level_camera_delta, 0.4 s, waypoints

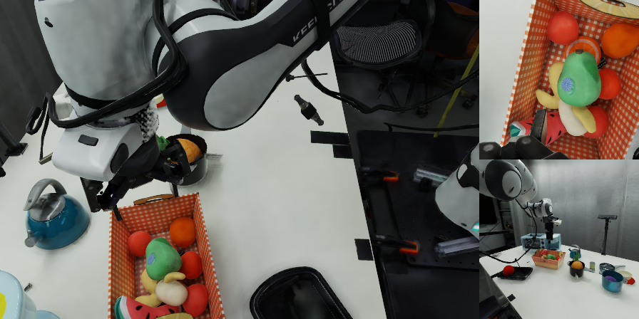R -146 448 316, -3 100 2, 87 2 49, 87. Camera 668, 0 74 68, 100 0 0

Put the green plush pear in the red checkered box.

R502499498497498496501
